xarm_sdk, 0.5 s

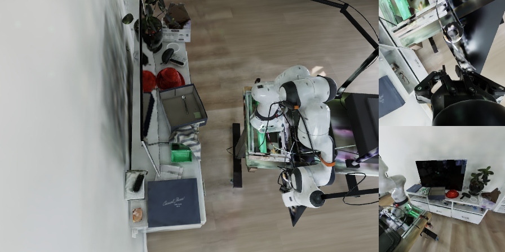R -115 472 416, 0 -28 -96, -92 39 -11, 37. Camera 410 802 1783, 3 -46 -89, -100 -8 1
arm.set_servo_cartesian([-114.6, 472.4, 416.4, -173.4, -14.8, -114.6])
arm.set_gripper_position(357)

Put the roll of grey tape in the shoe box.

arm.set_servo_cartesian([-255.9, 426.6, 412.6, -179.2, -21.8, -91.7])
arm.set_gripper_position(353)
